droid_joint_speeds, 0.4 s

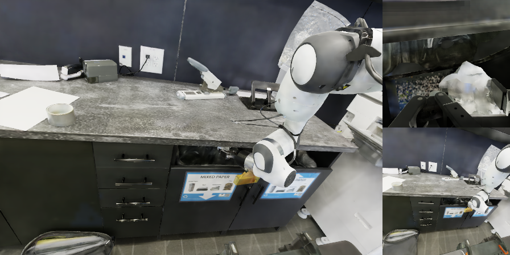R joints 1 60 -13 -107 150 120 -151, 686 -47 -132, 87 30 -40, -23 95 20, 57. Camera 34 353 432, 80 -25 -54, -18 -97 18

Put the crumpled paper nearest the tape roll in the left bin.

[0.01, 0.04, 0.00, 0.05, 0.04, -0.01, 0.02, 0.00]
